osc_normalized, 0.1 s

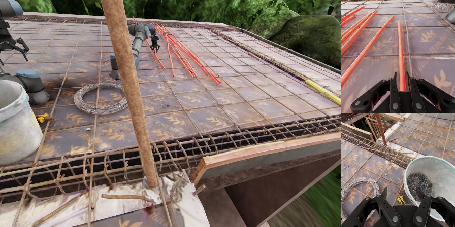R 371 -404 426, 49 2 -87, 0 -100 -2, 88. L -200 1046 67, 55 -30 -78, -48 -88 0, 31. Camera 1401 -472 796, -49 61 -62, 72 68 10

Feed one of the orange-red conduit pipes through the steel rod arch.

[0.000, 0.000, 0.000, 0.000, 0.000, 0.000, -1.00, 0.000, -0.001, -0.002, 0.000, 0.000, 0.000, 0.29]
